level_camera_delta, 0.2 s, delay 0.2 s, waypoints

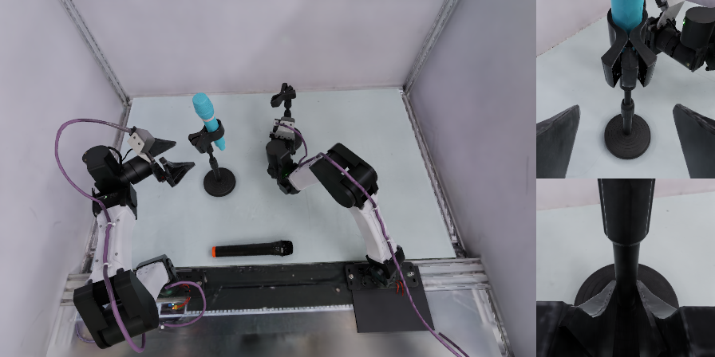R 53 849 662, 20 5 98, 98 -2 -20, 17. L -243 680 463, 75 6 66, 66 -1 -75, 85. Camera 937, -1 87 49, 100 1 0

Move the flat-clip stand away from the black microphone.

R507515504507503508483 L501500500499499500501
